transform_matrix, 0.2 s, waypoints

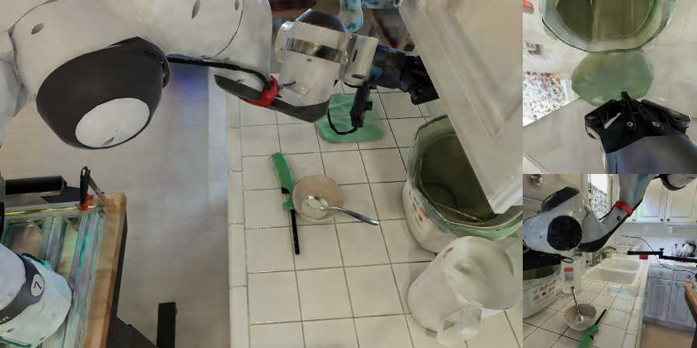R 836 232 362, 91 -41 -5, 41 91 1, 2. Camera 416 -238 834, 6 56 -83, 99 -11 0
matrix: -0.042 0.410 0.911 0.836 0.035 0.912 -0.409 0.232 -0.999 0.015 -0.053 0.362; gripper: 0.002

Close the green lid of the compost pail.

matrix: 0.030 0.407 0.913 0.843 -0.011 0.913 -0.407 0.271 -0.999 0.002 0.032 0.395; gripper: 0.000
